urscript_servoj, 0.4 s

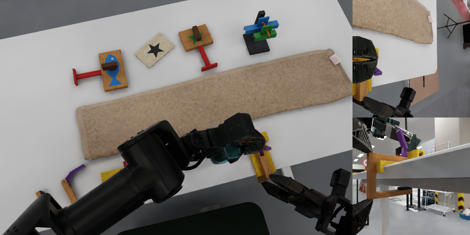R joints -6 -54 76 -70 -127 1 70, 256 -210 -17, 68 73 1, -1 2 -100, 81. L joints -38 19 -69 -100 22 36 -25, 338 -209 71, 4 -82 -57, -100 -3 -2, 0. Camera 170 50 856, 33 -8 -94, -23 -97 0
servoj([-0.1060, -0.9426, 1.3248, -1.2286, -2.2105, 0.0164, 1.2231]) # right
rq_move(38) # right
servoj([-0.6623, 0.3333, -1.2105, -1.7477, 0.3843, 0.6276, -0.4357]) # left
rq_move(255) # left

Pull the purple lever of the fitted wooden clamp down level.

servoj([-0.1049, -0.9435, 1.3225, -1.2290, -2.2095, 0.0175, 1.2223]) # right
rq_move(150) # right
servoj([-0.5988, 0.3606, -1.2467, -1.8179, 0.3667, 0.6360, -0.3820]) # left
